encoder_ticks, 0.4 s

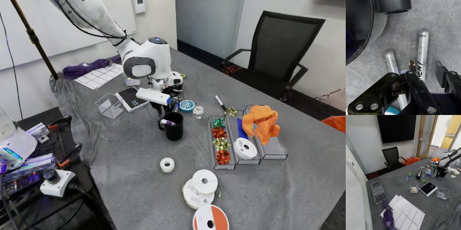R joints -8 37 -7 -114 7 149 -49, 573 -158 34, -3 0 -100, -45 89 2, 33. Camera 265 -714 605, 40 62 -67, 81 -59 -6
1953,2467,1970,755,2129,3741,1495,33

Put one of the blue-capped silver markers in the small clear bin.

1944,2494,1982,758,2137,3784,1483,33
